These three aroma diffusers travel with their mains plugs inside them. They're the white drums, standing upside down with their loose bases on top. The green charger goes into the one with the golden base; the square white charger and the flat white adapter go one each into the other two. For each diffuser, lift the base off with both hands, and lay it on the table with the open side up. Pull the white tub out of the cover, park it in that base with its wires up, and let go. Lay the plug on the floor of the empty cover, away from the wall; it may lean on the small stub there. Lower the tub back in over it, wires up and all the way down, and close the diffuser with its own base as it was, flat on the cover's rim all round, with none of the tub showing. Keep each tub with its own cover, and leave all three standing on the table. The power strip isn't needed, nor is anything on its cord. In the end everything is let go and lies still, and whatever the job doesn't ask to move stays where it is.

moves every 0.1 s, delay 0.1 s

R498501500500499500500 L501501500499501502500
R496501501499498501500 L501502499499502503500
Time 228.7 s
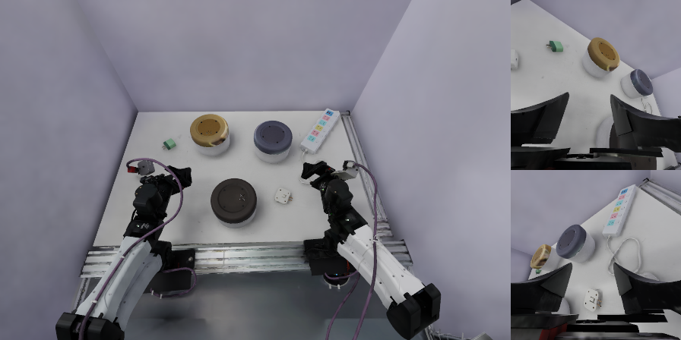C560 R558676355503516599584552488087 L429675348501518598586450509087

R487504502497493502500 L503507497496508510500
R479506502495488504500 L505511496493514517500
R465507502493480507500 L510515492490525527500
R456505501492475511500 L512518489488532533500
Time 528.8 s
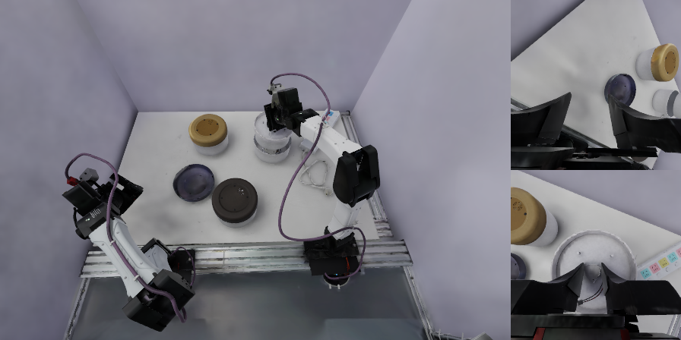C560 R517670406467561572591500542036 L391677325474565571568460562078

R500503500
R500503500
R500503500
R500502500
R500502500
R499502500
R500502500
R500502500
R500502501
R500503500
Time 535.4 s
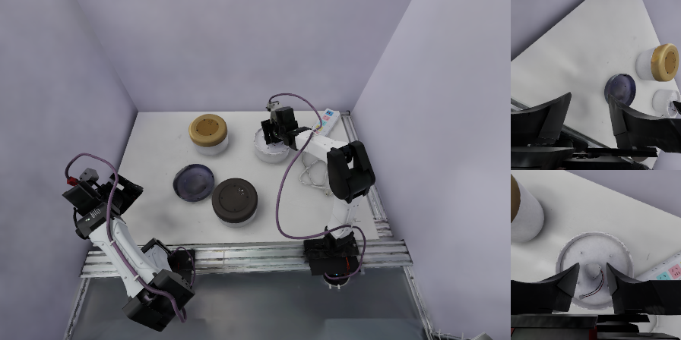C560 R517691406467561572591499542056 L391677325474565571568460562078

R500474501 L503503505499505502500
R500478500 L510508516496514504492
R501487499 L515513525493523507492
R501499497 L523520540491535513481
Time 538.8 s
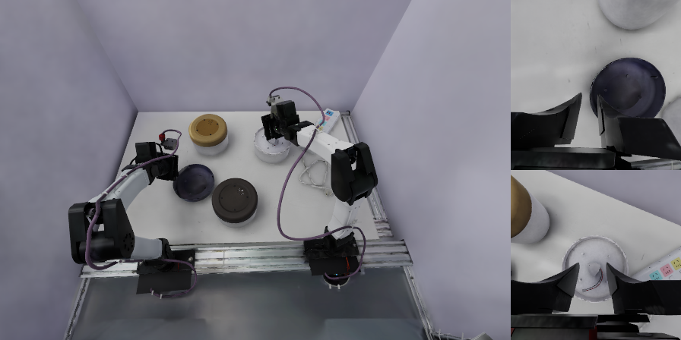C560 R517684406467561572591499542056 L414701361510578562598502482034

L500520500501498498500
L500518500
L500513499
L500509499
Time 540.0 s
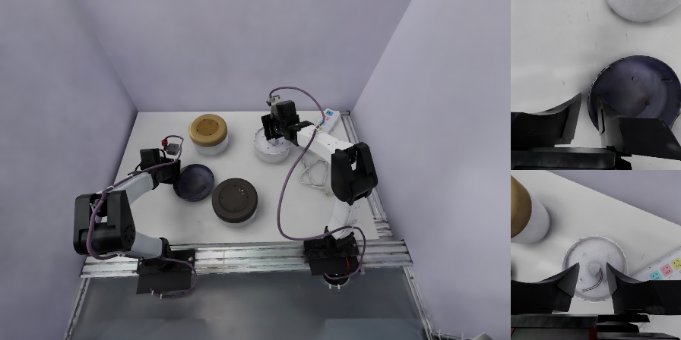C560 R517684406467561572591499542056 L415709361509577563599501484034

hold
L501500500500501500466
L501500499500501500466
L501500499500501500478
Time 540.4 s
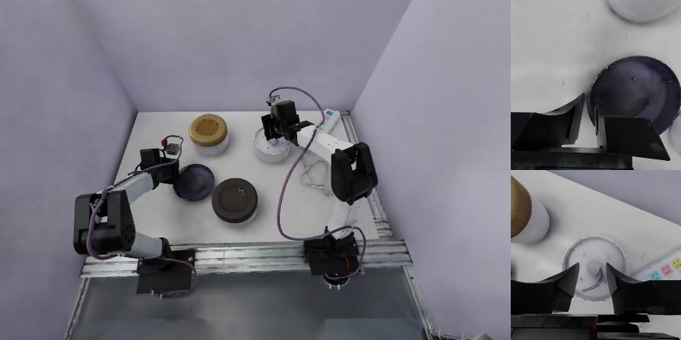C560 R517684406467561572591499542056 L415709361510577563599501484013

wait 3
L500497499
L500495499
L499485500
L499476500
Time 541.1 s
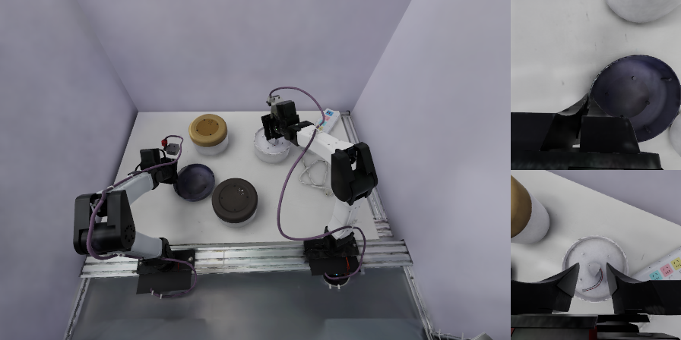C560 R517684406467561572591499542056 L415709361510577563599500484004

R498497499500501502500 L499468500
R496495498501501503500 L498462503502500501497
R486484492502502512500 L498460503502499501497
R477473487503502520500 L497461502
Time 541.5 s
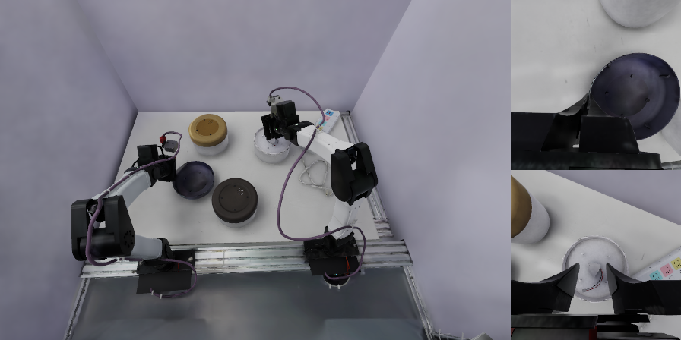C560 R517684406467561572591500542056 L415703361510577563599500484003

R463462476502503533507 L498458502499498501497
R449451466501502543507 L498454501497497500497
R437448456497500551511 L500449502497497499497
R432450451493498556506 L501447501497496498497
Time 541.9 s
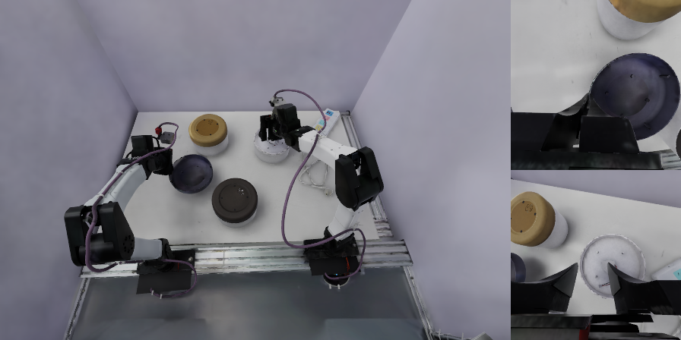C560 R509679400456553573590523537063 L414691363510577563599500484003

R434457446486496557509 L504448500497495497497
R437462442481494556506 L507449499496495496497
R442461438477492554509 L510450502496495495497
R446458435475490553506 L512453504496495494497
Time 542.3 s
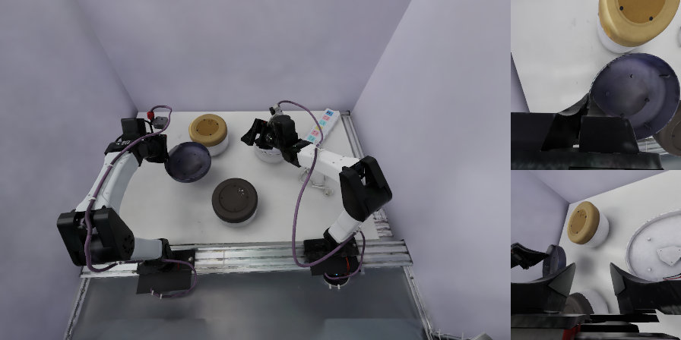C560 R492672384434537565568567531074 L415675366510576564599498487003

R454455435474488550508 L513459507497494493497
R461454437474486547505 L513463507497494493497
R471457447477487539506 L512469506498495494497
R478460457481489532500 L510473506498495495497
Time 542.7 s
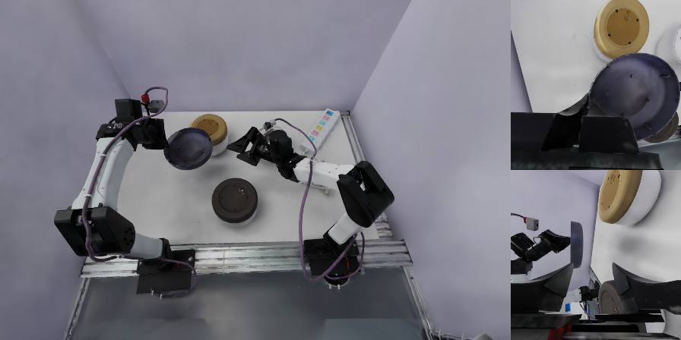C560 R478667366416522550532594512082 L418661371512575565599492490003

R481466473488492523500 L507483502498496496497
R482473485494495516500 L505490499498497498497
R485481493497497510500 L502494497
R487488498499498506500 L502495498
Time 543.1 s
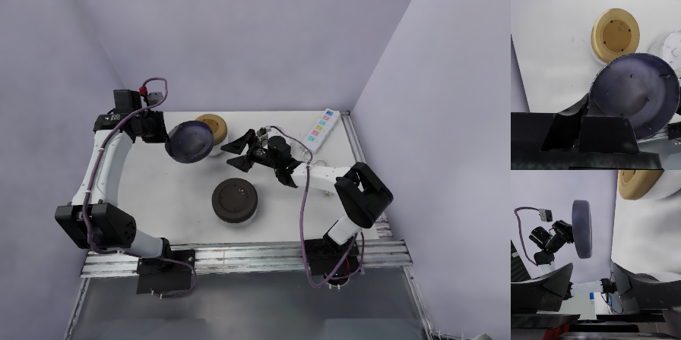C560 R473660358410511543512599499085 L420657372513575565599489493003

R490491500500498504500 L501494499
R493491500501499504500 L500493500
R494490498502499504500 L500493501
R495491498502499503500 L500493501
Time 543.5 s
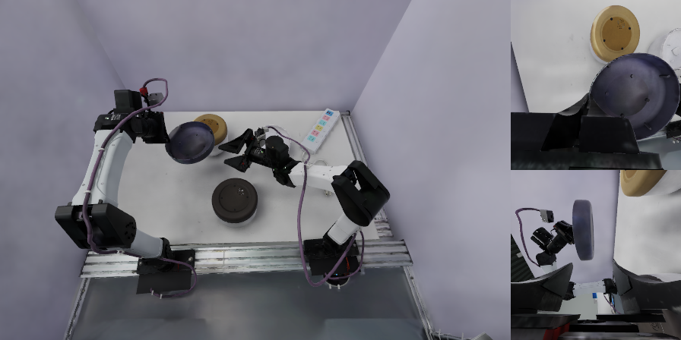C560 R471659359410510542510599497085 L421657372513576564599488493003

R495492498502499503500 L500495501
R495493498501499502500
R496493498
R497494499
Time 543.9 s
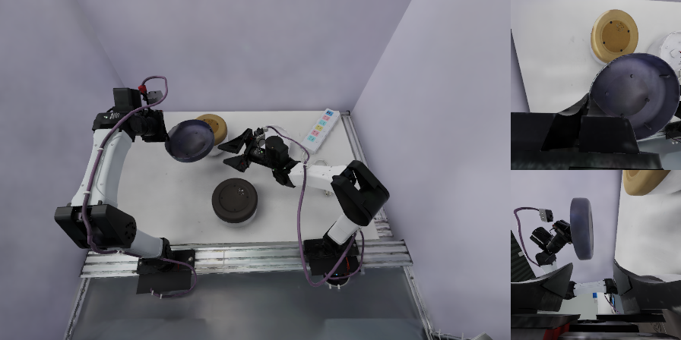C560 R471658358409508541508600498085 L421656372512575565599489494003

R499496500
hold
hold
hold
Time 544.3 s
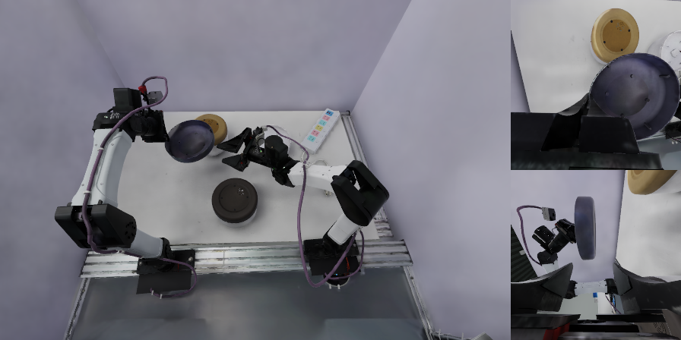C560 R470657358409507541507600499085 L421656372512576564599489495003

hold
R499499500
R498498500
R494495501501500500500
R491494501
R489494502501500498500
R489495503500500497500
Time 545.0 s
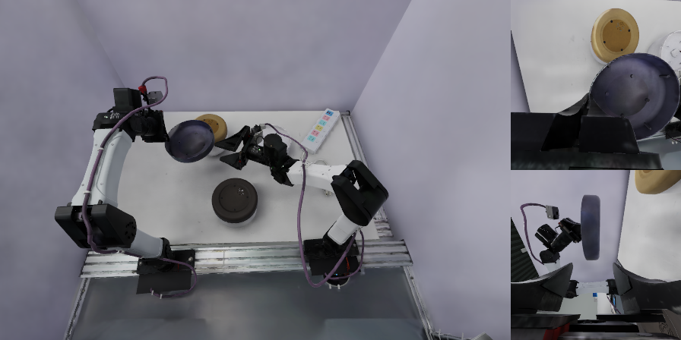C560 R468654358408504540505600501085 L421656372512576564599489495003

R489499504500501496500
R489502505499502495500
R489508506499502494500
R489512508499502494500
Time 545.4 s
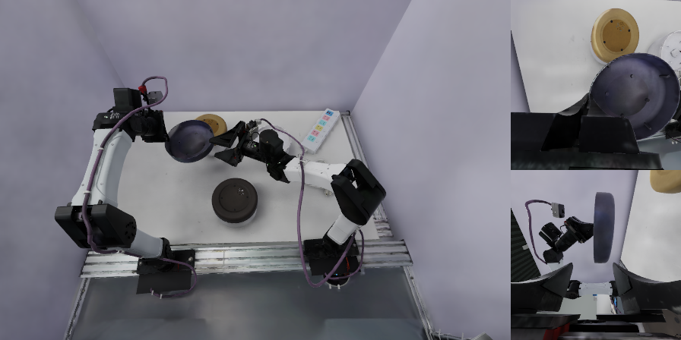C560 R464649358408502539504600503085 L421656372512576564599489495003

R489514509499502494500
R489515510498503495500
R489515509498502495495
R489514508499502496495
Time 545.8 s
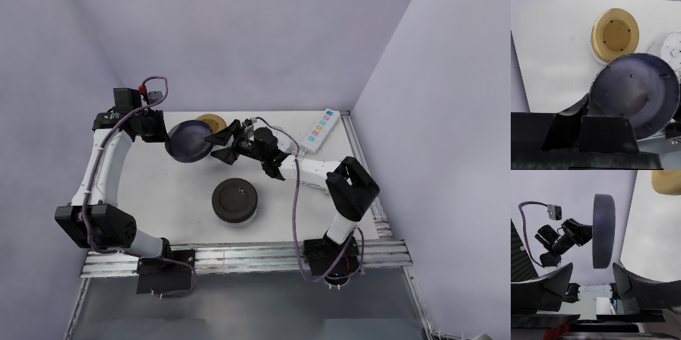C560 R460649360408504539505600503084 L421656372512576564599489495003

R490513508499502496489
R491514508499502496492
R493512506500502496492
R495511505500502497500
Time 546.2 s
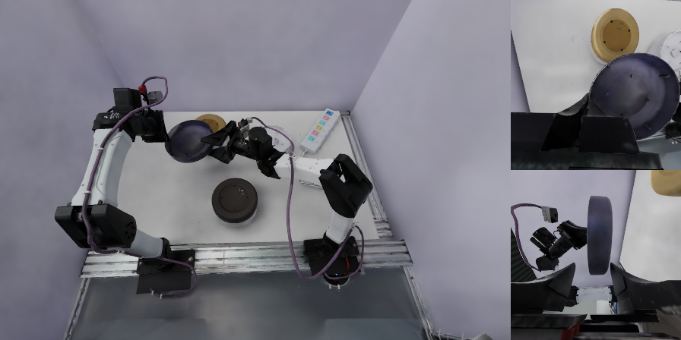C560 R457651361408505539506600502073 L421656372512576564599489495003

R498510504500502497500
R499509504500502497500
R500506503500502497500
R500505503500502497500
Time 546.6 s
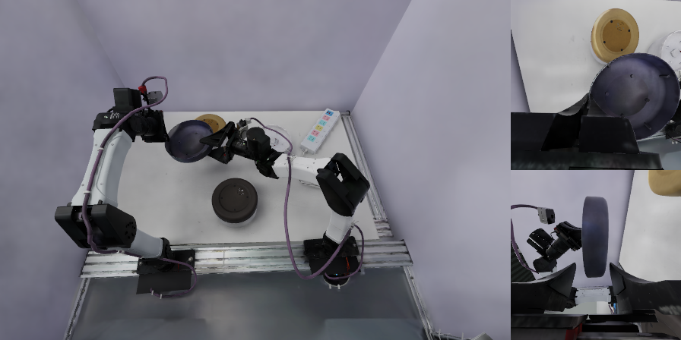C560 R456653362408506539507600501071 L421656372512576564599489495003

R501505503500502497500
R501506503500502497500
R501507502500502497500
R501506501
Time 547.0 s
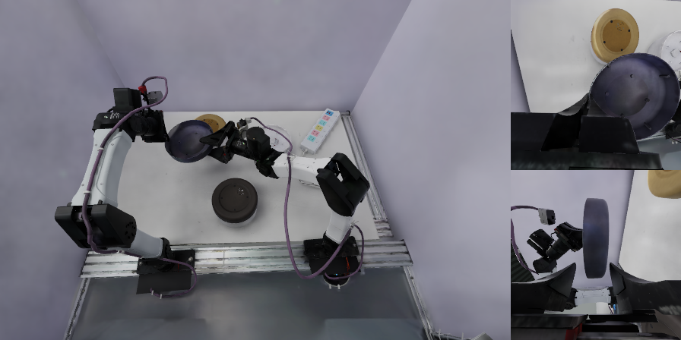C560 R456653362409506540507600502071 L421656372512576564599489495003

R500504500
R500502500
hold
hold
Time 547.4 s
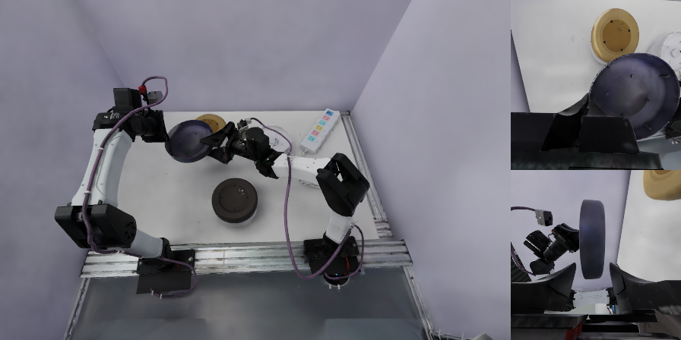C560 R456654363409508541509600502071 L421656372512576564599489495003

hold
hold
R500499500500499501460
R500499499500499501460
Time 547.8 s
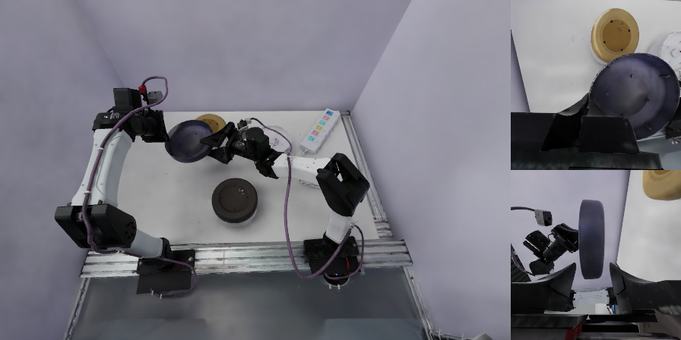C560 R456654363409508541509600502066 L421656372512576564599489495003

R500499500500499501460
R500498499500499501464
R500499499500499501465
R500499500500500501465
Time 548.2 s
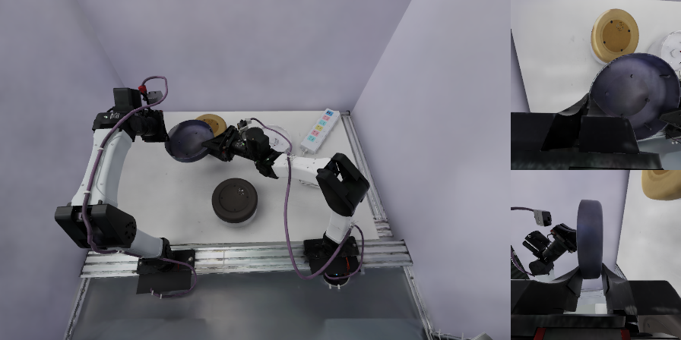C560 R456654363409508541510600501036 L421656372512576564599489494003

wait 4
L500501500500500499514
hold
hold
L501501499500500500491
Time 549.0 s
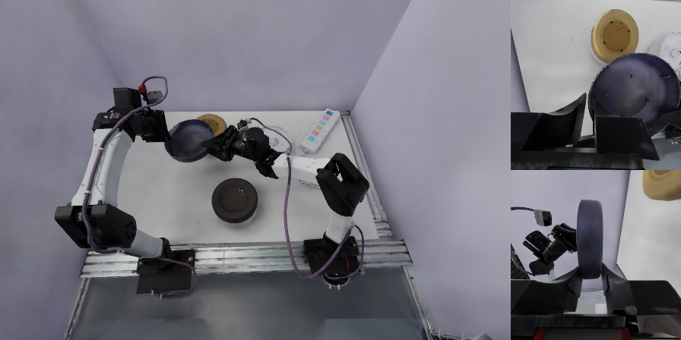C560 R456654363409508541509600502036 L421656372512575565599489494016

L501501499500500500490
L501501499500500500493
hold
hold
